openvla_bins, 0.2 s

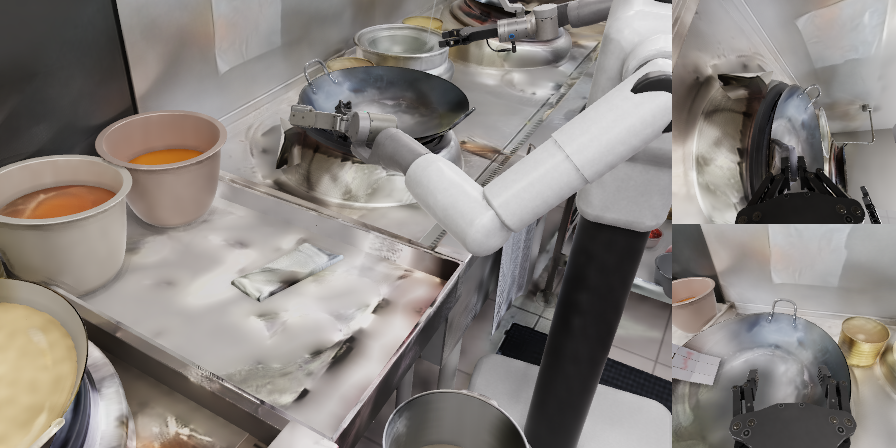R 287 -489 1654, -94 7 33, 25 -53 81, 70. L -2 -238 1413, -29 -24 93, 13 -97 -21, 9. Camera 875, 0 -83 -56

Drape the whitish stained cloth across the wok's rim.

128 128 128 128 128 128 249 127 140 129 128 131 121 0
